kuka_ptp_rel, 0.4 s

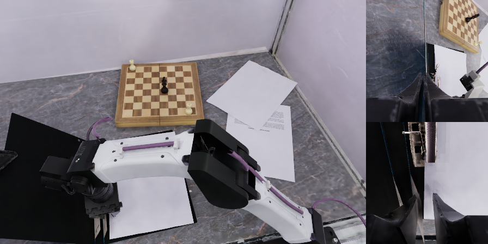R joints 68 136 113 -61 14 67, 188 130 26, 26 1 -97, 0 -100 -1, 20. L joints 27 59 35 -9 43 -21, 301 316 180, 85 -33 -40, 0 -76 65, 2. Camera -116 14 717, 62 -15 -77, -22 -98 1

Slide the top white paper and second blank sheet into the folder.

R: PTP_REL {A1 -3.73, A2 -6.15, A3 -1.65, A4 -1.41, A5 0.67, A6 -0.10}
R: GRIP(19.8)
L: GRIP(0.0)
